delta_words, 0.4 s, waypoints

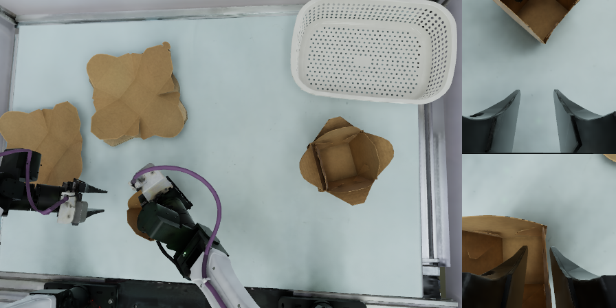R -268 808 -16, -56 63 54, 78 17 60, 27. L -418 779 -31, 75 65 -11, -14 0 -99, 41. Camera 872, -13 99 10, 99 13 0

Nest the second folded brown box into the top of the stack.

R right 0 tipaway 0 close 5 L close 1
